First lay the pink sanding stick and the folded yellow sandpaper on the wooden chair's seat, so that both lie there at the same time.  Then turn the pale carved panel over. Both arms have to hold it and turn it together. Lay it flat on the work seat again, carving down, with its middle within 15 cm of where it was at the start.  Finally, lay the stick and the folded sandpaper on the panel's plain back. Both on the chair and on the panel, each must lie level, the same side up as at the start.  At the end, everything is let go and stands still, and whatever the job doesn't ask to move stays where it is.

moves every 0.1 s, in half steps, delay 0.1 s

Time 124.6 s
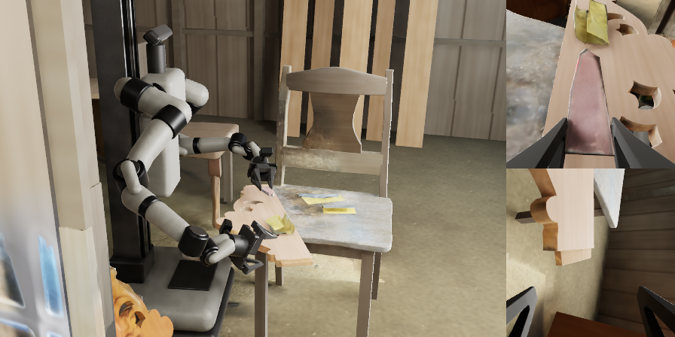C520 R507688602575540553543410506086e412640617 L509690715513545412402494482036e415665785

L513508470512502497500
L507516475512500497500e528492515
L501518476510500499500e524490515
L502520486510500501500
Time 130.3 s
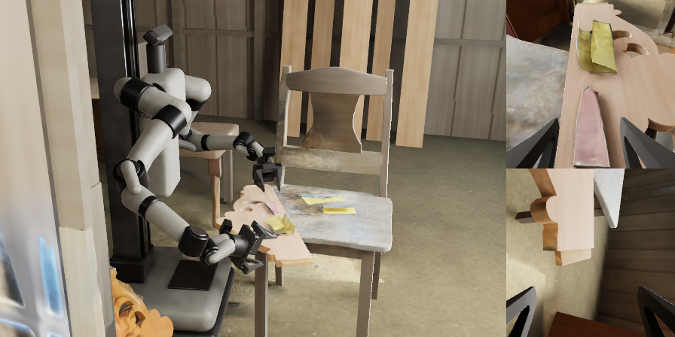C520 R507688602575540553543410506086e412640617 L513685704516543411401501483051e425662790

hold
hold
hold
hold
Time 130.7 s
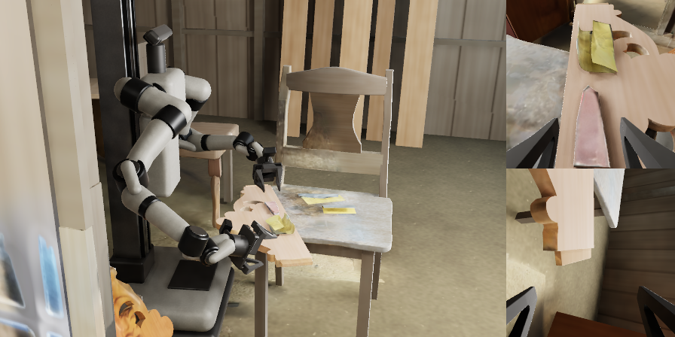C520 R507688602575540553543410506086e412640617 L513685704516543411401501483051e425662790

hold
hold
hold
hold
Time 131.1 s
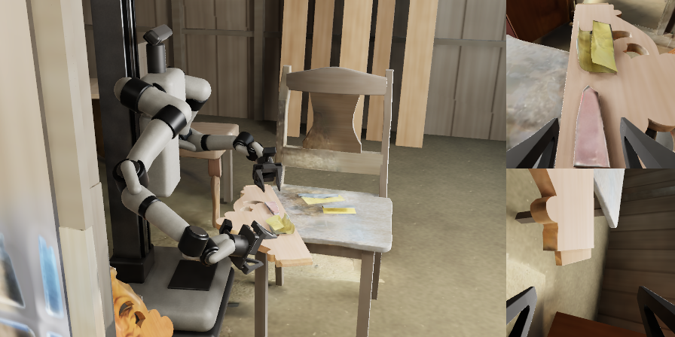C520 R507688602575540553543410506086e412640617 L513685704516543411401500483051e425662790

done
